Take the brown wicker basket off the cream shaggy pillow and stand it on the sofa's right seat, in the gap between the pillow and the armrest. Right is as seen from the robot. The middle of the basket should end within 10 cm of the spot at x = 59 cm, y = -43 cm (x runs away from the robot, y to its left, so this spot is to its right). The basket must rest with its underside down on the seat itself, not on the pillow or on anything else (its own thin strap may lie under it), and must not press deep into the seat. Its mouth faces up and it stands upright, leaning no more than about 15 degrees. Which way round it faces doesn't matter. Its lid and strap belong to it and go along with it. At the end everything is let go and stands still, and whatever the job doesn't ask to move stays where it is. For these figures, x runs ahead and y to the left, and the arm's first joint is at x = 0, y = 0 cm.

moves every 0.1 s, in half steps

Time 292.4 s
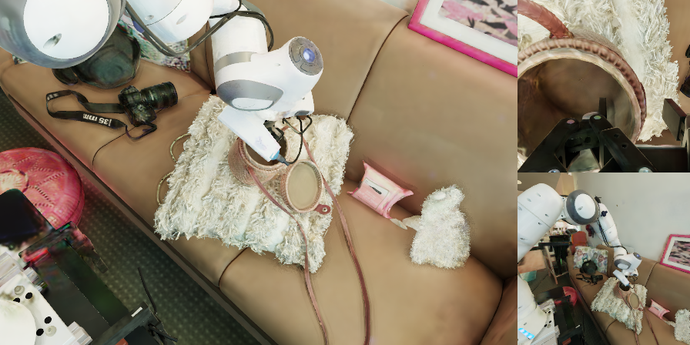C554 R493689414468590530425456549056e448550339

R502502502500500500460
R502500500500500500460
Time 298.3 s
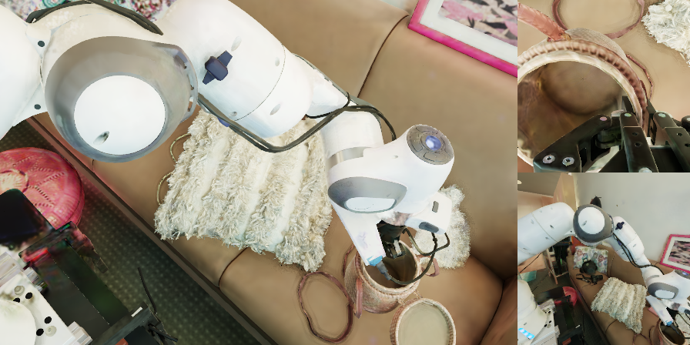C554 R562702345500600504465496594014e467570327

R527558481
R522560484
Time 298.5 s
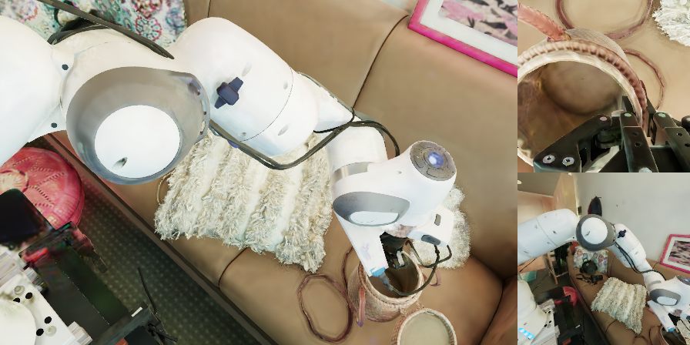C554 R565708343500600504466496594014e469576325

R520560486
R514558491
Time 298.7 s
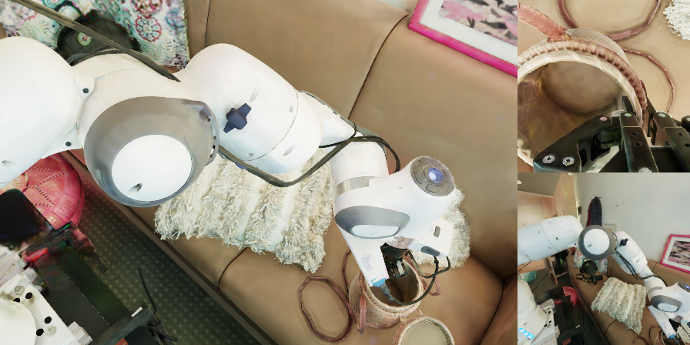C554 R566715341500600504467496594014e470582324

R511548496
R508540500
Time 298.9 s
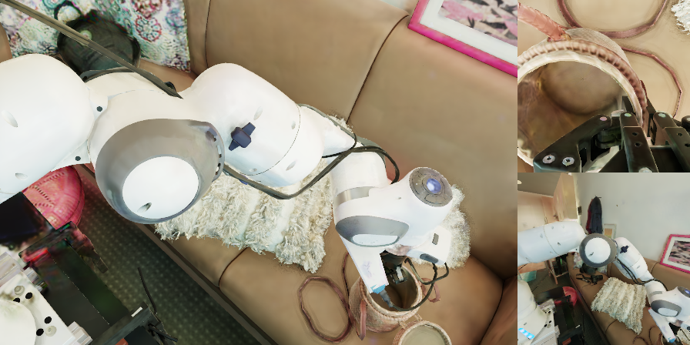C554 R567720341500600504466496594014e471588323

R506524499
R504520501
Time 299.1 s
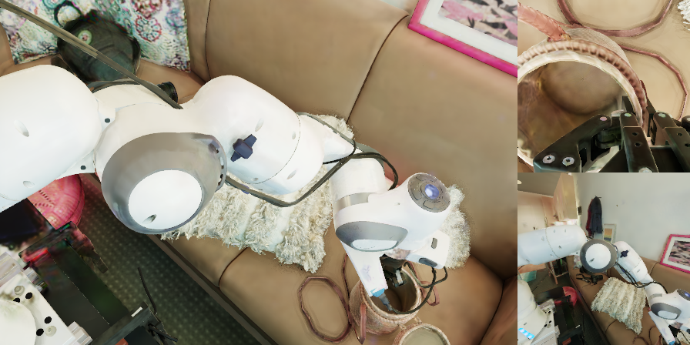C554 R568723341500600504466496594014e471591322

R502518502
R500522502
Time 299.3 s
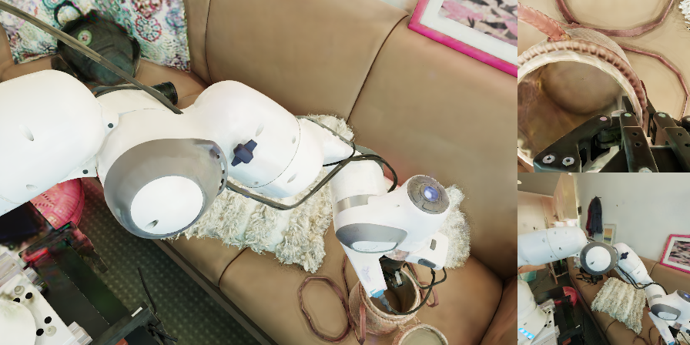C554 R568725341500600504466496594014e472593321

R502518500
R502508500
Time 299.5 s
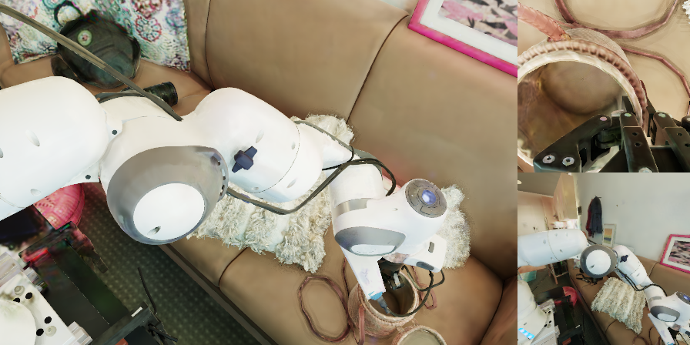C554 R568726341500600504466496594014e472595321

R502506502
R500512502
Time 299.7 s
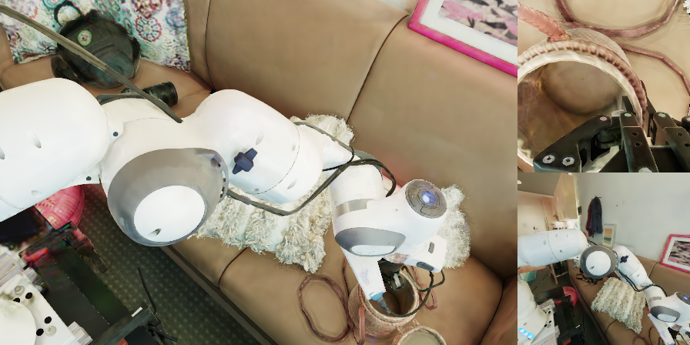C554 R568727341500600504466496594014e472596321

R500512502
R500510500
